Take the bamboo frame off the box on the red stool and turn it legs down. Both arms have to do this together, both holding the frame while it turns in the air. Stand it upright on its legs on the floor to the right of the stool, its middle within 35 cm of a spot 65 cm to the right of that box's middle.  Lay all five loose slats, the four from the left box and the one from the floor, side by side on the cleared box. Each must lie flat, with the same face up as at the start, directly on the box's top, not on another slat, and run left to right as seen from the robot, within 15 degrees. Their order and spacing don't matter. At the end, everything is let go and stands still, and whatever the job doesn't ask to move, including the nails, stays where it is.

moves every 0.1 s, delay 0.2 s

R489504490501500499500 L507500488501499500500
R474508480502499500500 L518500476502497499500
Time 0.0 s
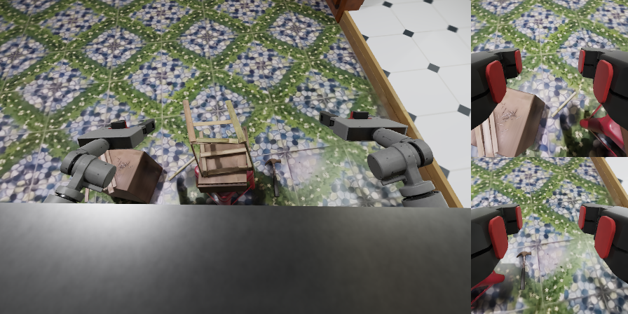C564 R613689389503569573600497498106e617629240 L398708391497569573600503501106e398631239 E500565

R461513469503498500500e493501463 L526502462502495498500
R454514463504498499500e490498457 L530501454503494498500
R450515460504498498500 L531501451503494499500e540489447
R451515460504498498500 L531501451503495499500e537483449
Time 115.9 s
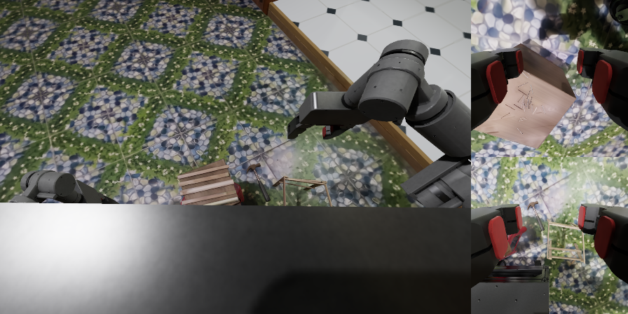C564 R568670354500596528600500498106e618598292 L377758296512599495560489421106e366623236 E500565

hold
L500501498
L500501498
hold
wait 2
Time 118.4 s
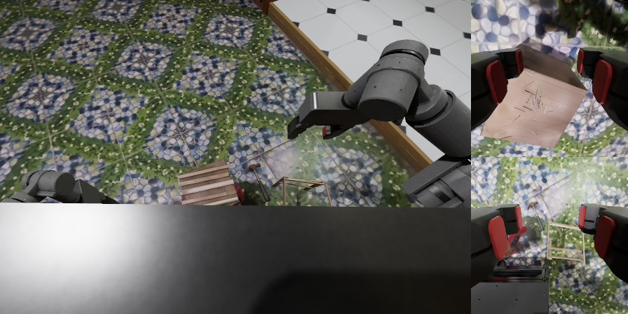C564 R568670354500596528600500498106e618598292 L373761295511599493545488412106e363622240 E500565

L497501500500503500500
L497501500500503500500
L497501500500503500500
L497502499500503500500
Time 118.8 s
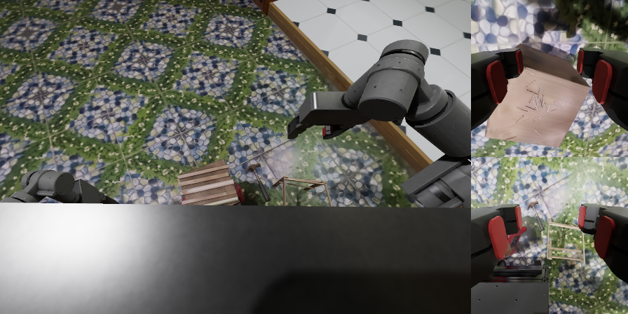C564 R568670354500596528600500498106e618598292 L371762295511599492541488409106e362621241 E500565

L496502499500503500500
L496501500500504500500
L496501500500504500500
hold
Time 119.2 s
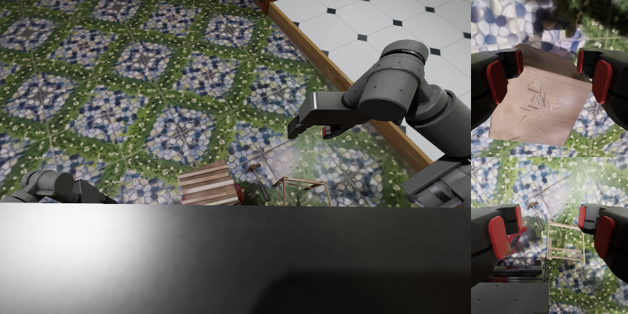C564 R568670354500596528600500498106e618598292 L370763294510599491536488408106e362621242 E500565

L499501500
L498501500500502500500
L497502499500504500500
L496502499500504500500
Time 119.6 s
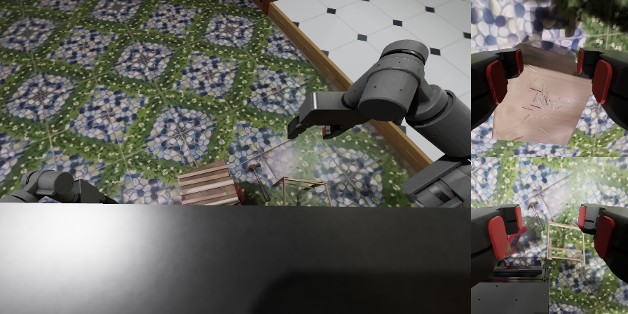C564 R568670354500596528600500498106e618598292 L369763294510599491534488407106e361621243 E500565

L496501499500503500500
L496501500500503500500
L497502500500503500500
L497502500500503500500
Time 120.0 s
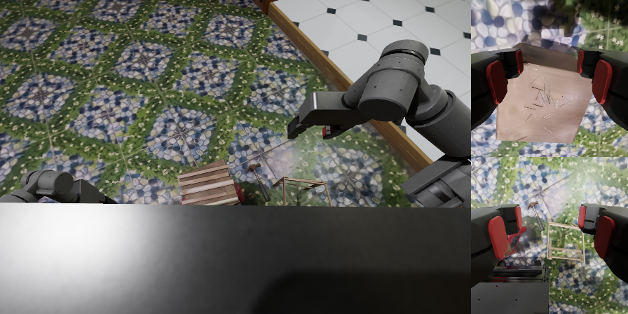C564 R568670354500596528600500498106e618598292 L367764294509599490529488405106e361620244 E500565

L497501499500503500500
L498502500
L498503500
L499503499
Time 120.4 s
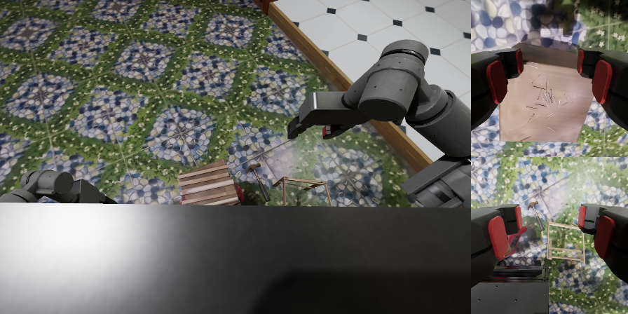C564 R568670354500596528600500498106e618598292 L366765293509599490525488404106e360620245 E500565

L499503500
L500502501
L500502500
hold
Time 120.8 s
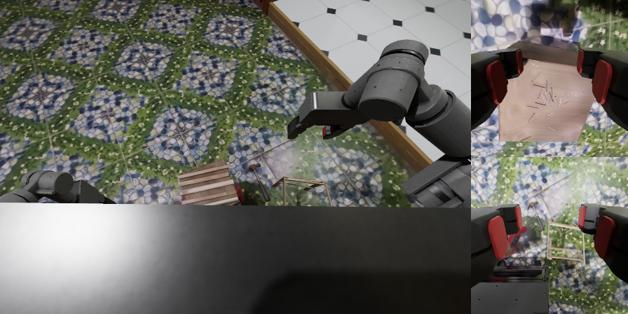C564 R568670354500596528600500498106e618598292 L365766293509599490525488404106e360620245 E500565

hold
L500501501
hold
hold
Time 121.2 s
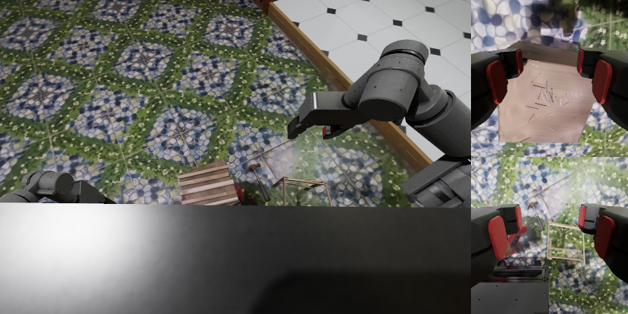C564 R568670354500596528600500498106e618598292 L365767293509599490525488404106e361620246 E500565

L500500500
L500501500
L501501500
L500501500
hold
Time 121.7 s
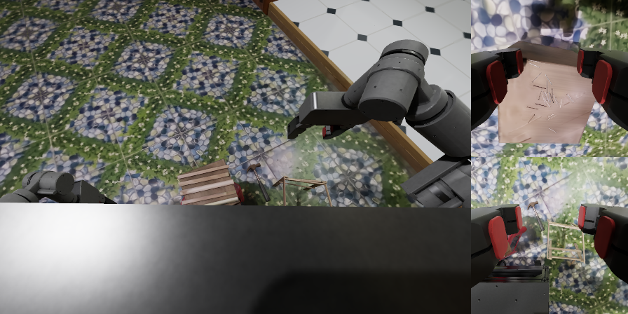C564 R568670354500596528600500498106e618598292 L365767293509599490525488404106e361620246 E500565

L500501500
hold
hold
L500501500
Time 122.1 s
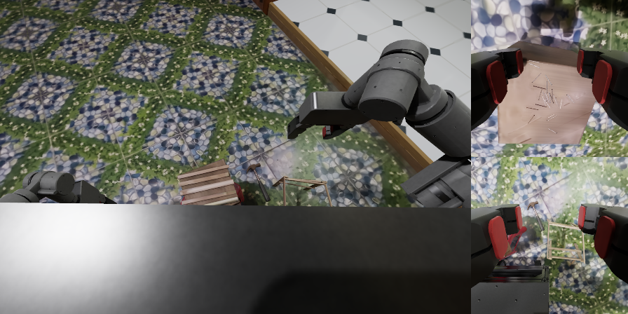C564 R568670354500596528600500498106e618598292 L365767293509599490525488404106e361620246 E500565

hold
hold
L500501500
hold
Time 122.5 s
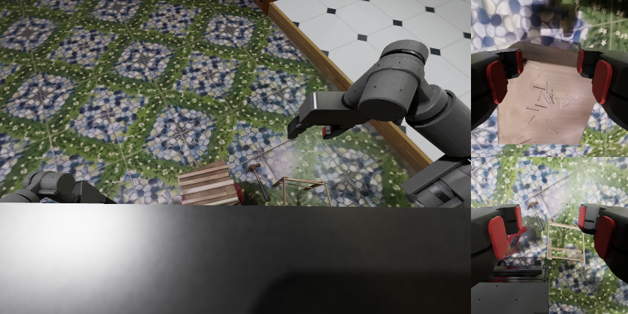C564 R568670354500596528600500498106e618598292 L365768293509599490525488404106e361620246 E500565

L500501500
L500500500
hold
hold
